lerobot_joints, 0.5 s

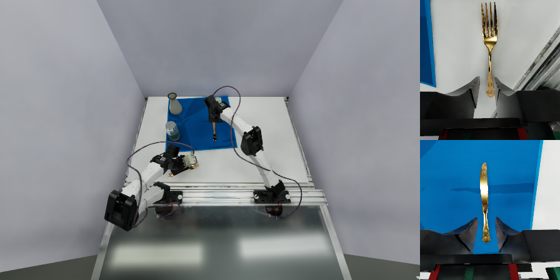R joints 37 147 144 -58 19 30, 488 9 82, 54 1 -84, 3 -100 1, 37. L joints -23 53 27 -43 11 45, 159 228 42, 25 -33 -91, -92 -37 -12, 29. Camera -181 43 972, 50 0 -86, 0 -100 0
{"right_j1.pos": 36.5, "right_j2.pos": 147.3, "right_j3.pos": 143.9, "right_j4.pos": -58.1, "right_j5.pos": 19.3, "right_j6.pos": 29.8, "right_grip.pos": 44, "left_j1.pos": -22.9, "left_j2.pos": 53.1, "left_j3.pos": 27.0, "left_j4.pos": -42.6, "left_j5.pos": 11.3, "left_j6.pos": 44.9, "left_grip.pos": 35}

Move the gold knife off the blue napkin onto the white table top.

{"right_j1.pos": 36.6, "right_j2.pos": 147.1, "right_j3.pos": 141.0, "right_j4.pos": -55.8, "right_j5.pos": 19.1, "right_j6.pos": 30.0, "right_grip.pos": 43, "left_j1.pos": -14.0, "left_j2.pos": 32.2, "left_j3.pos": 22.0, "left_j4.pos": -43.2, "left_j5.pos": 17.4, "left_j6.pos": 54.4, "left_grip.pos": 47}
